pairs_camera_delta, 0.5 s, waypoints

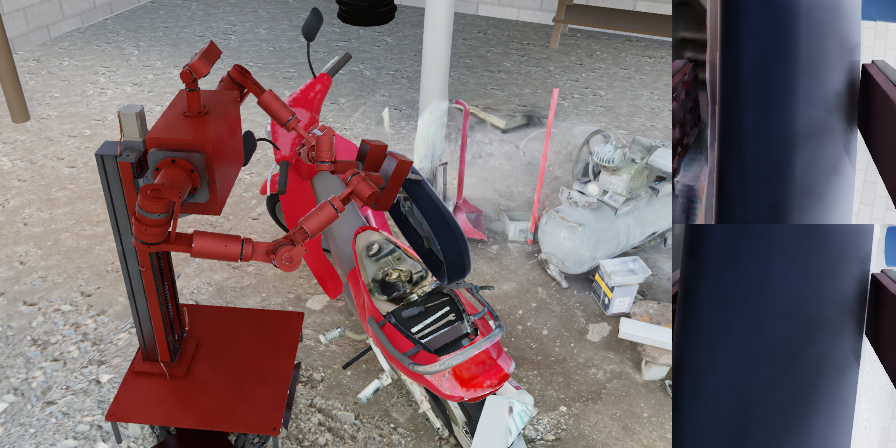R 230 -114 1936, 63 2 78, 42 -85 -32, 49. L 191 -172 2030, 75 -4 66, 27 -90 -35, 46. Camera 1937, 0 -83 -56

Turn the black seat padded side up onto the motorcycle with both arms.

R: position x=-5 y=-3 z=+9 rotation rx=-2.3 ry=-1.4 rz=-2.8 grip=-40 | L: position x=-6 y=+0 z=+8 rotation rx=-2.4 ry=-0.6 rz=-3.1 grip=-42
